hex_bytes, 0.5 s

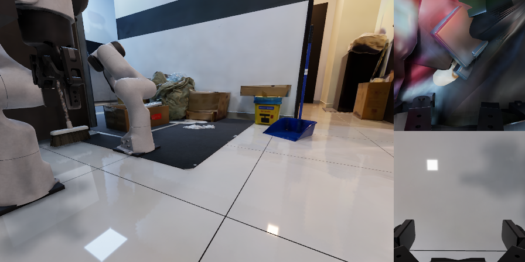R -271 31 353, 1 100 0, -87 0 49, 85. L -551 240 1542, 3 100 -1, 87 -2 48, 31. Camera 347, 0 24 97, 100 0 0

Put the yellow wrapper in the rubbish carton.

8008008008008008000047F98078128058087F9277
